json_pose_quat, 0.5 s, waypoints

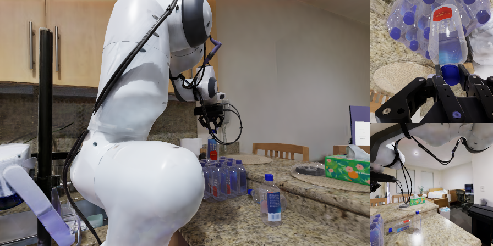R 610 383 344, 42 27 -87, -54 84 0, 29. Camera -104 -280 367, 62 78 3, 79 -62 -3
{"arm": {"position": [0.610, 0.383, 0.344], "rotation": [0.248, -0.271, 0.927, 0.072], "gripper": 0.029}}

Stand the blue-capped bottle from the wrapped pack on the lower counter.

{"arm": {"position": [0.611, 0.384, 0.398], "rotation": [0.247, -0.271, 0.928, 0.071], "gripper": 0.000}}
